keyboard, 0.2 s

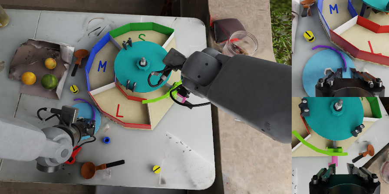R 129 737 332, 3 95 32, 57 -28 77, 28. L -198 873 252, 13 87 48, 97 -1 -25, 17. Camera 896, 0 93 37, 100 0 0

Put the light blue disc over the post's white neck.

R> x1 L> d1 f4 w2 x1
